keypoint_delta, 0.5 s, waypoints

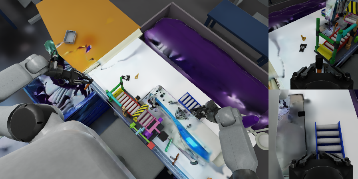R 344 1051 248, -26 92 31, 76 -1 65, 10. L -255 937 393, 74 68 2, 3 0 -100, 20. Camera 1086, 0 94 34, 100 0 0

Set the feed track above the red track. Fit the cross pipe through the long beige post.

R535463508487493504493494510 L500500500500500520501500480
